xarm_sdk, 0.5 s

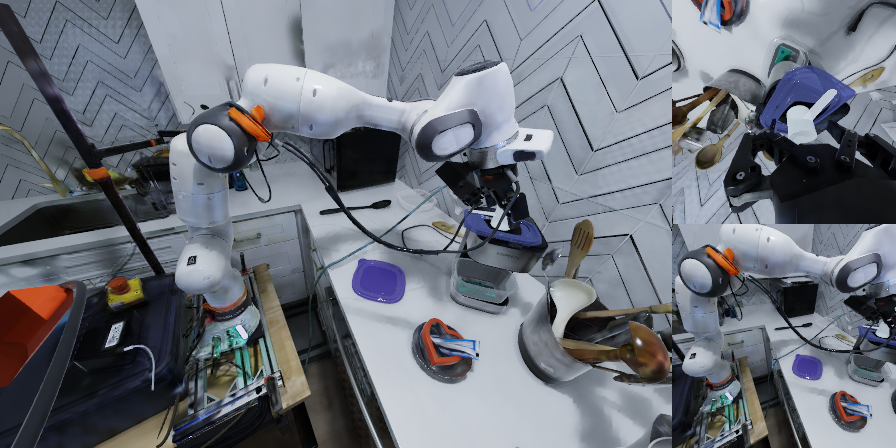R 676 -324 282, 43 -20 -88, 44 90 1, 88. Camera 117 -560 592, 35 74 -58, 90 -44 -2
arm.set_servo_cartesian([676.2, -323.8, 282.1, 179.6, 28.0, 153.9])
arm.set_gripper_position(850)

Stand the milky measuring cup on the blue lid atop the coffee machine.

arm.set_servo_cartesian([643.0, -309.6, 364.8, 180.2, 28.0, 154.1])
arm.set_gripper_position(847)
